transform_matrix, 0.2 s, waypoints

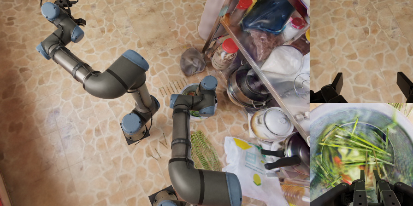R 433 234 291, 0 0 -100, -98 -19 0, 16. L -77 930 490, 17 47 -87, 94 -33 0, 87. Camera 43 9 1406, 12 28 -95, 91 -41 0
right matrix: 0.188 -0.982 0.000 0.433 -0.982 -0.188 0.004 0.234 -0.003 -0.001 -1.000 0.291; gripper: 0.016
left matrix: 0.284 0.944 0.167 -0.077 0.818 -0.330 0.471 0.930 0.500 0.003 -0.866 0.490; gripper: 0.087

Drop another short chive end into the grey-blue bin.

right matrix: 0.189 -0.982 0.001 0.380 -0.982 -0.189 0.003 0.200 -0.003 -0.001 -1.000 0.306
left matrix: 0.283 0.944 0.167 -0.077 0.818 -0.329 0.471 0.930 0.500 0.003 -0.866 0.490
